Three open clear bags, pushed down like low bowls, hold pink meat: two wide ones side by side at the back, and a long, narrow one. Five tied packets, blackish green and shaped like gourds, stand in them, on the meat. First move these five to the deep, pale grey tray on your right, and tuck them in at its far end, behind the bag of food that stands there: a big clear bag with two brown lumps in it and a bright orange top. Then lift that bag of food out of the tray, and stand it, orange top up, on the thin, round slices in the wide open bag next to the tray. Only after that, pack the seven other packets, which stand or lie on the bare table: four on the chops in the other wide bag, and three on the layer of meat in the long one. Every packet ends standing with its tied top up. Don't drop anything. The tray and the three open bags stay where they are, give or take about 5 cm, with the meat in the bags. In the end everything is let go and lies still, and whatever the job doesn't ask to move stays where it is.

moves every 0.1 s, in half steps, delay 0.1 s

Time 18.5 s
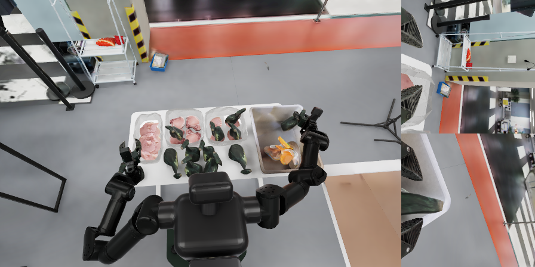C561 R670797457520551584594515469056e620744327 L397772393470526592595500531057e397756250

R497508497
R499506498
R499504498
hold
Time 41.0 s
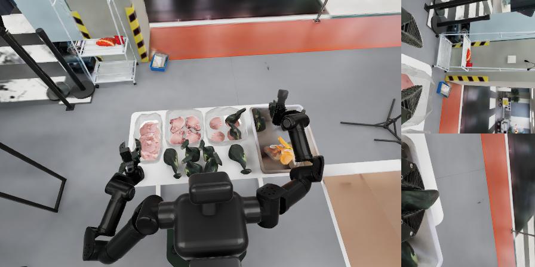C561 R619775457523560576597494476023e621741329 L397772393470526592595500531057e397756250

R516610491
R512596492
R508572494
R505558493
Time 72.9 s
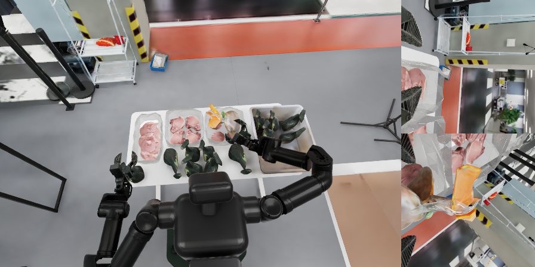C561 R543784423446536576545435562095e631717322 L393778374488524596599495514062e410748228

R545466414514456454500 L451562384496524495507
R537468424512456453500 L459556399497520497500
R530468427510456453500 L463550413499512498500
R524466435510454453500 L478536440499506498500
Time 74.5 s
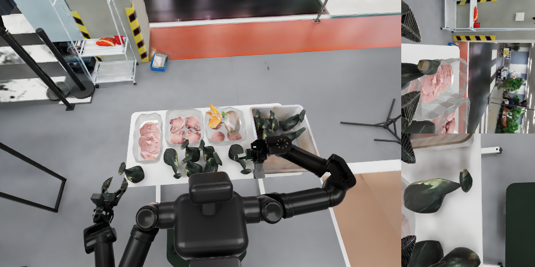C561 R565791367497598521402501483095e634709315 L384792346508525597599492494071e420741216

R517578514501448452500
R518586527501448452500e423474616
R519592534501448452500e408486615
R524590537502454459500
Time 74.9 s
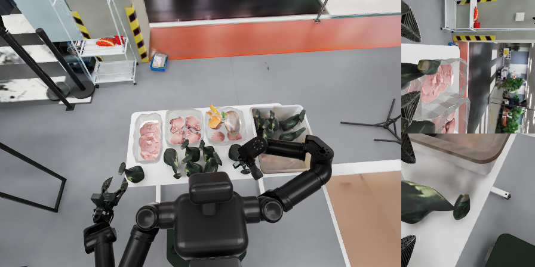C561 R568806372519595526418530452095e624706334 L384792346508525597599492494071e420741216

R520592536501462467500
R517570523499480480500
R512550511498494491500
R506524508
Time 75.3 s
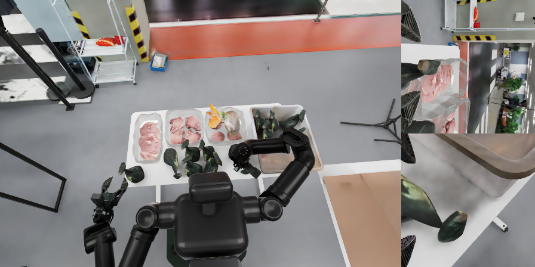C561 R572822379531589533438545436095e611710347 L384792346508525597599492494071e420741216

R502508499
hold
hold
L501506517
L503512537
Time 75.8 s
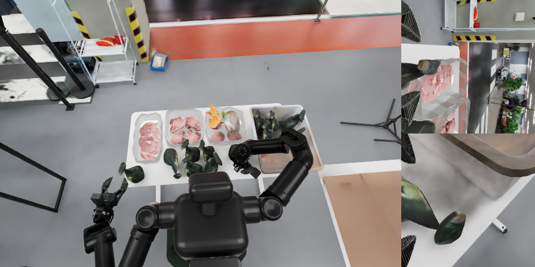C561 R572823379531589533438545436095e610711347 L384793346507525597600492494071e420741217

L507514557
L508516564500502497500
L507512554
L504508544
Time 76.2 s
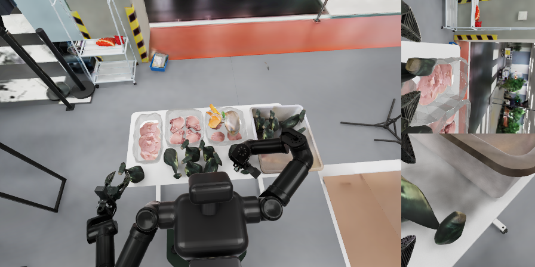C561 R572823379531589533438545436095e610711347 L385796358508525596599491494071e414746223

L502506530500500500460
L502502524500500500460
L500502513500500500460
L500500506500500500460
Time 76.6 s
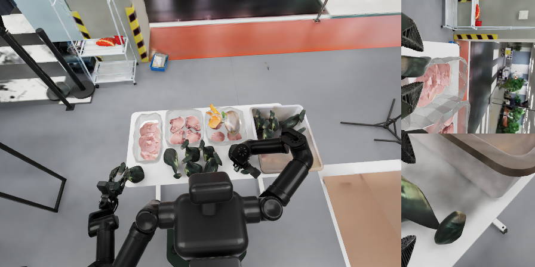C561 R572823379531589533438545436095e610711347 L386797362508526596599491494040e412748226

L500500503500500500466
L500500503500500500474
L500500503500500500475
L500500503500500500476
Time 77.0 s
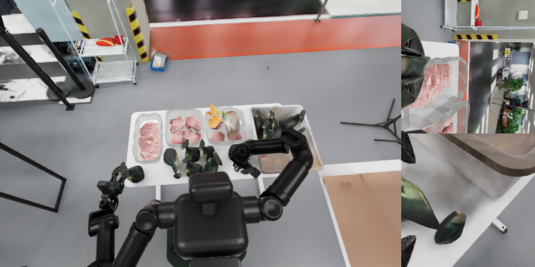C561 R572823379531589533438545436095e610711347 L385797362508525596599491494025e412748226

L501500502500500500476
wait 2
L502480499
L503458497
L504416492
L507386486504496502490
L510370481503484503490
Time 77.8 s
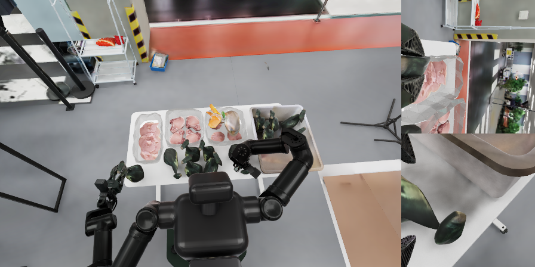C561 R572823379531589533438545436095e610711347 L387784361507526596599490496024e413742222

L514364480501476504490
L523378517501476504490
L523400554503476503490
L528440597504474505490
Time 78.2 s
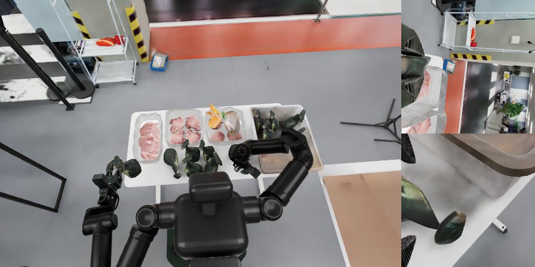C561 R572823379531589533438545436095e610711347 L388763364486528595598490517024e412737222

L524472624504470505490
L534498636504478499490
L532508636504482499490
L523522632504490499490
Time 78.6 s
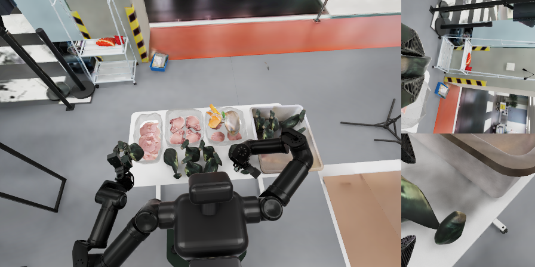C561 R572823379531589533438545436095e610711347 L390763388464527589592492539024e393744246

L523530632
L511536627501512502490e452466635
L508534627501522502490e469468615
L501528628503528503490
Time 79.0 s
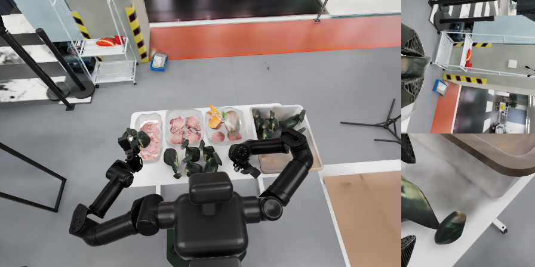C561 R572823379531589533438545436095e610711347 L395773414473527592595492531024e384744273

L501522631504532502490
L496508619506530500490
L497500605504526499490
L495494578504516499490
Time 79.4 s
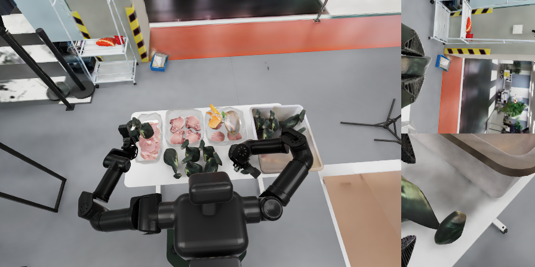C561 R572823379531589533438545436095e610711347 L397780437496527596600493506024e386749289

L494490555504510499490
L498490528504506499490
L496488511
L501488504
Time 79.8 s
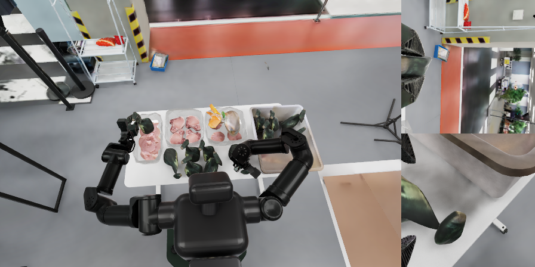C561 R572823379531589533438545436095e610711347 L396780443500526596600493502024e389752295

L504488505
L503488503
L501490502
L501494502
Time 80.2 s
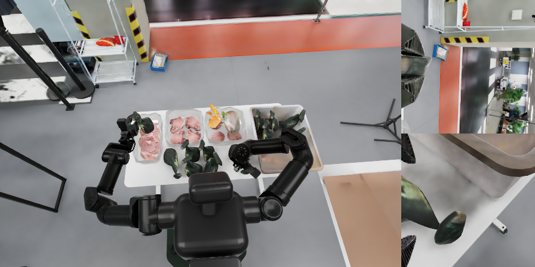C561 R572823379531589533438545436095e610711347 L396779444500525597600493502024e389752296

hold
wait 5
L499508524499506498490
L499514548499510498490
L494540558499510498490
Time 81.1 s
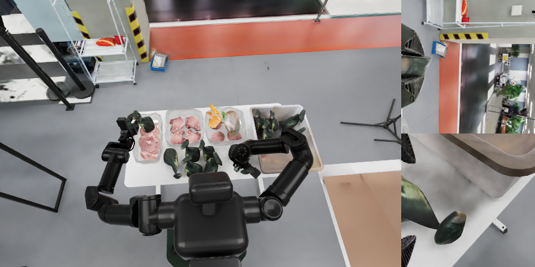C561 R572823379531589533438545436095e610711347 L396780448505526597600492497024e391753300

L495560559500510500490
L497566537
L497554515
L498538504
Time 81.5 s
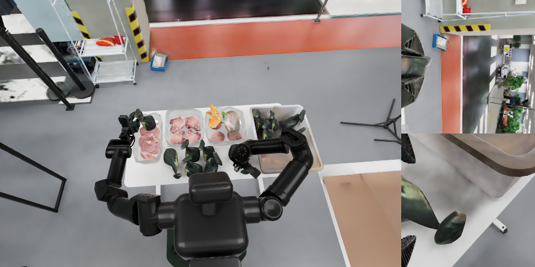C561 R572823379531589533438545436095e610711347 L396791456509525596599492493024e398757309

L500532500
L500516500499500498534
L500508500497500500534
L500504500498500501529
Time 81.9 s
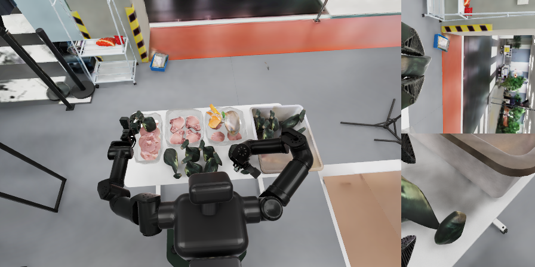C561 R572823379531589533438545436095e610711347 L396794456509525596599492493035e399759310

L500508497498500501513
L499512496497500500505
L499514496
L499510496
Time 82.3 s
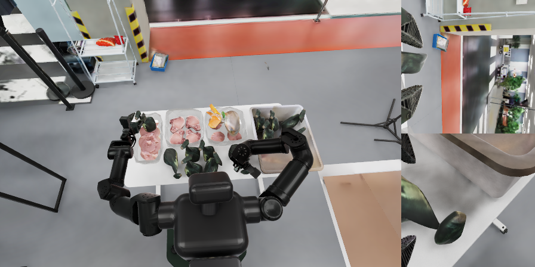C561 R572823379531589533438545436095e610711347 L396794456509525596599492493057e399759310

L499506498
hold
hold
hold
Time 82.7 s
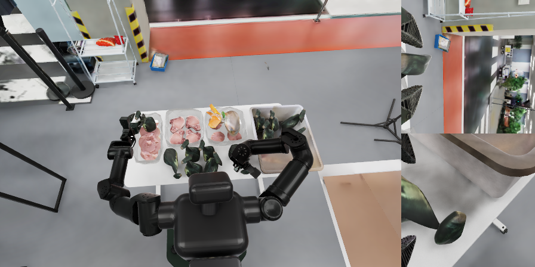C561 R572823379531589533438545436095e610711347 L396795456509526596599492493057e398758309

hold
L500484484
L498470467
L494442456
L501426452
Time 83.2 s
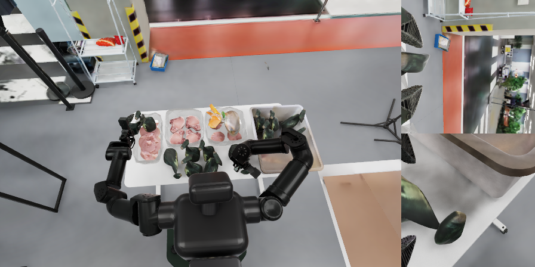C561 R572823379531589533438545436095e610711347 L396791452509526596599491493057e396757305

L545438457500500503500
L587464460
L623488459496500501500
L627492458493498501500
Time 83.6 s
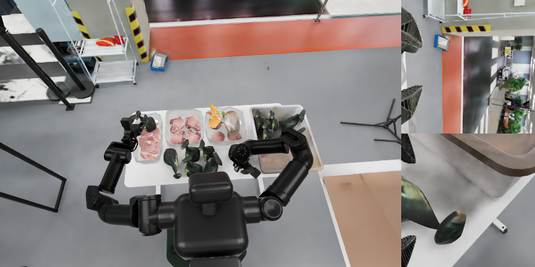C561 R572823379531589533438545436095e610711347 L406781444507527596600493495057e390753297

L633492455493502501505
L633494453490504501505
L629498445487504500509e522530505
L630494442490506501507e528534508
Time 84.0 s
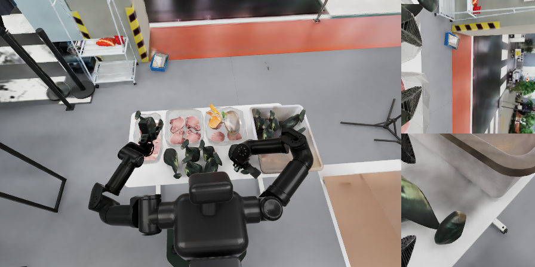C561 R572823379531589533438545436095e610711347 L435781432505536593600494497062e392756296

L623496438489510499509
L620502432486514499506
L613502430486516502505
L614506427486518502500
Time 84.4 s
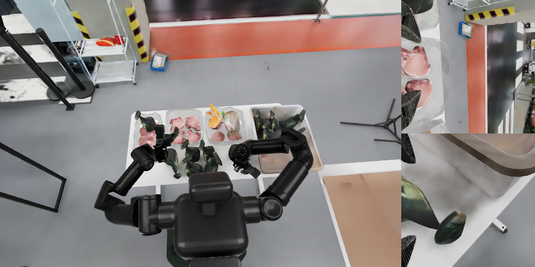C561 R572823379531589533438545436095e610711347 L459782418512546588599494489070e396761299

L611508427486522502500
L610512422486524502500
L604514422487522503500
L604518419487520503500e542532519
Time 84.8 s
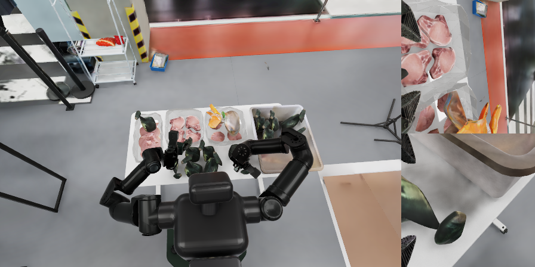C561 R572823379531589533438545436095e610711347 L481785402524556579597494475071e401765303

L592514427491516502500e544534512
L583512434494514500500
L559512449494508500500
L540510463497504500500
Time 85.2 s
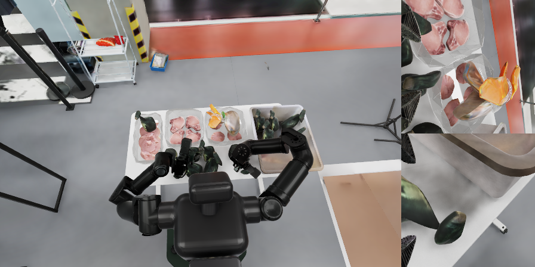C561 R572823379531589533438545436095e610711347 L496788389530561574594493467071e408770305

L520504483
L508502494
hold
hold
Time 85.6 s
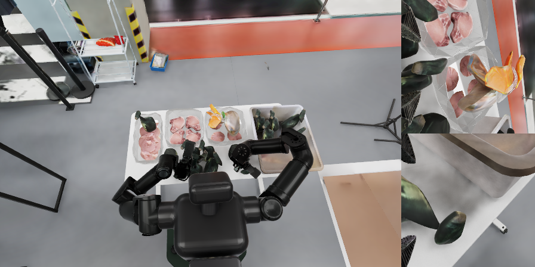C561 R572823379531589533438545436095e610711347 L499789386531561573594493466071e411772305

L505512515
L509526529497500500500
L514538538
L516540547
L517534538
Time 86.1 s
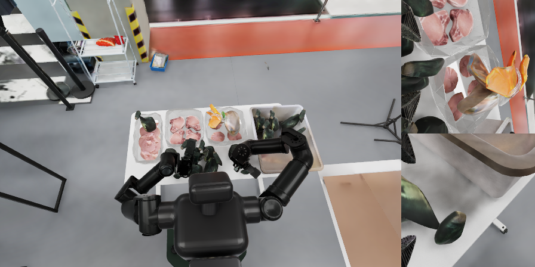C561 R572823379531589533438545436095e610711347 L502795394531561573594493466071e413773307

L513526531
L508516522500500500460
L506512516500500500460
L503506510500500500460
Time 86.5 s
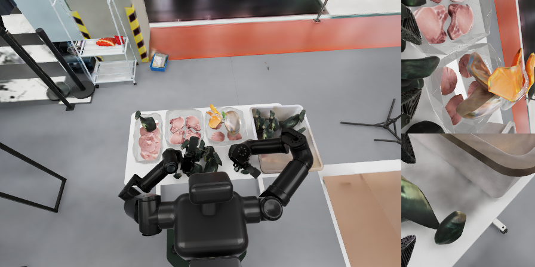C561 R572823379531589533438545436095e610711347 L503799398531562572594493466056e416774309

L501502504500500500460
L501500502500500500466
L501502502500500500475
L501502502500500500476
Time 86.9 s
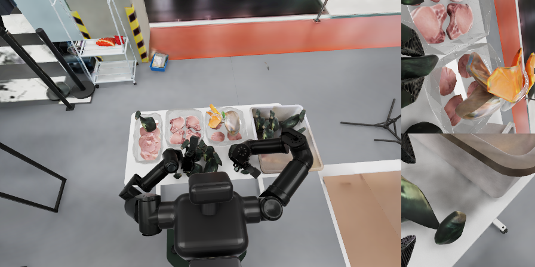C561 R572823379531589533438545436095e610711347 L504800399531562573594493466024e417773310

L500502500500500500477
L500502500500500500477
hold
L497478500
L494454500
L488408502
L480374504504502499490
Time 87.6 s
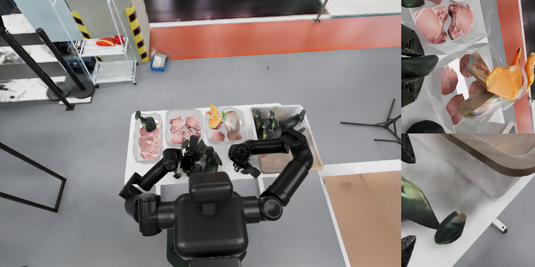C561 R572823379531589533438545436095e610711347 L503793397531564570594493466023e416770314

L466356519506506498490
L452352530507508499490
L435354550508504501490
L430360560507504499490
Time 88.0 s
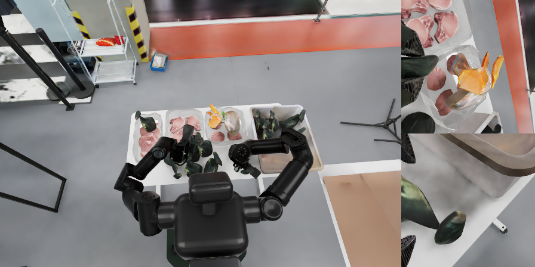C561 R572823379531589533438545436095e610711347 L495767400536564568591492459023e411758324

L425368572506500500490
L423372579506496500490e463392540
L435416597506492500490e486420536
L447462613506490500490
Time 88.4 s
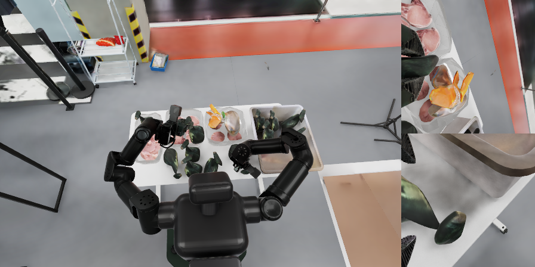C561 R572823379531589533438545436095e610711347 L481746416535562570591493460023e407743333

L475526613502490499490
L494558613502486499490
L487574608499484498490
L476572604499486498490e530500519
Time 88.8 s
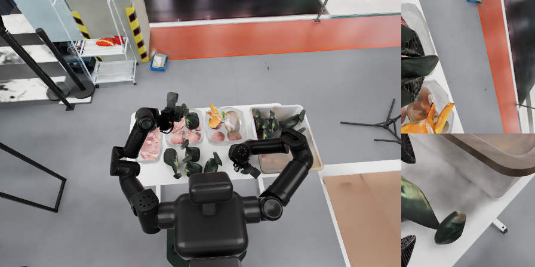C561 R572823379531589533438545436095e610711347 L477756440528561574595494469023e413742338

L468566595499486498490e521494516
L471560583500488500490
L487546556
L497534534
